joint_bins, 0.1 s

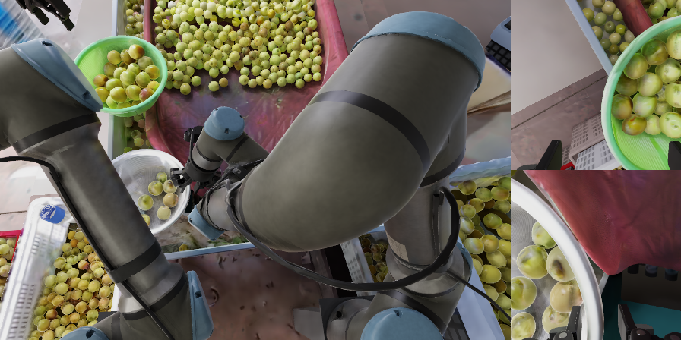R joints -40 -123 -123 -9 111 48, 386 147 104, -9 41 -91, 6 -91 -42, 35. L joints -64 -145 -31 -100 87 52, 794 468 315, -6 -12 -99, -43 -89 13, 88. Camera 79 -21 915, 40 -2 -92, -6 -100 0

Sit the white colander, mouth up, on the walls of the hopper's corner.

125 140 127 115 129 125 218 128 128 128 128 128 128 254
